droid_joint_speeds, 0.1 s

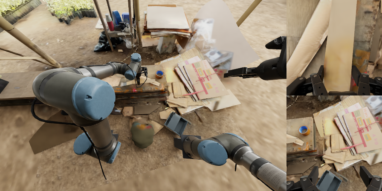R joints -73 -53 -112 -79 84 15, 365 -432 428, 47 0 -88, 0 -100 -1, 88. L joints -103 -119 -98 -53 92 66, 571 104 49, 0 0 -100, -98 -19 0, 62. Camera 76 5 770, 42 5 -91, 6 -100 -2

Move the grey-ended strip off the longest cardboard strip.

[0.00, 0.00, 0.00, 0.00, 0.00, 0.00, 0.00, 0.00, 0.08, -0.36, 0.30, 0.00, 0.36, 0.75]
